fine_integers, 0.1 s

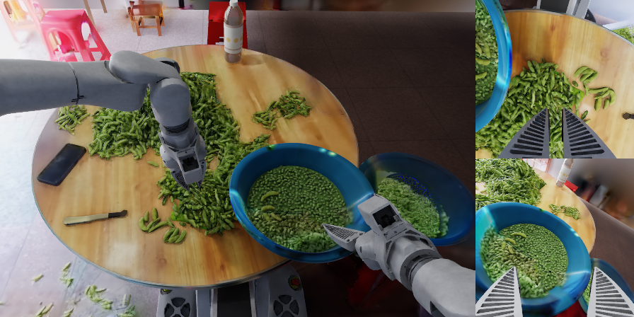R 363 -259 231, 76 2 -65, 34 -86 37, 119. L 503 109 152, 7 -4 -100, -33 94 -6, 21. Camera 37 20 825, 63 -4 -77, -3 -100 3
36273,-25905,23096,25939,7155,11953,11854,50321,10881,15173,-5248,30353,-823,2072

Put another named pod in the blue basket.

36273,-25905,23096,25939,7155,11953,11858,50255,13788,12992,-5044,30639,-519,2222
